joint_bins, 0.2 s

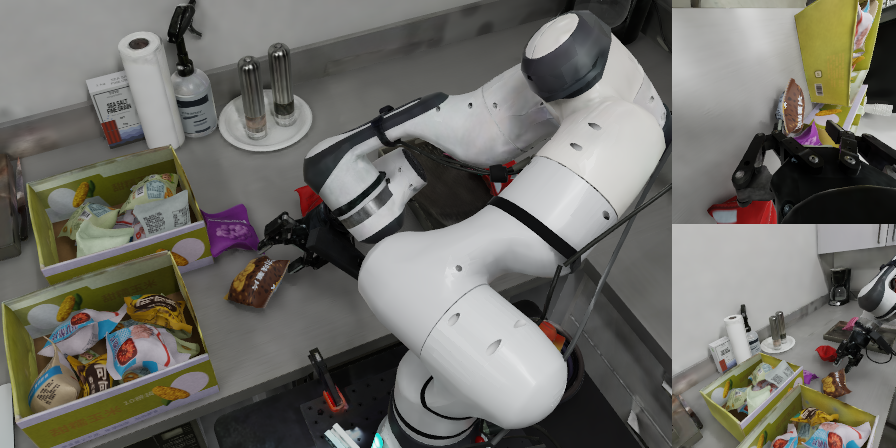R joints -73 60 53 -145 17 177 -26, 450 75 95, 23 69 -68, 31 61 73, 74. Camera -301 267 1103, 59 -25 -76, -40 -92 -1

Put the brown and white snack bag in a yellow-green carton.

104 171 121 114 111 180 107 214
